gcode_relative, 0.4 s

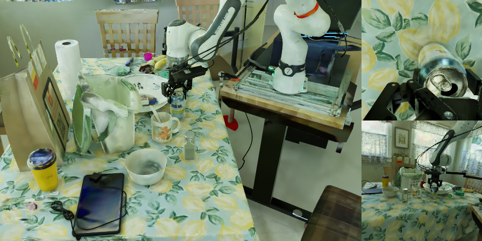R 433 -378 90, -1 0 -100, 87 -50 0, 71. Camera 1551 262 830, -73 -41 -55, -49 87 1

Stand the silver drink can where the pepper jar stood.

G91 G1 X0.0 Y0.0 Z0.0 A-0.1 B-0.1 C0.0 S73.0
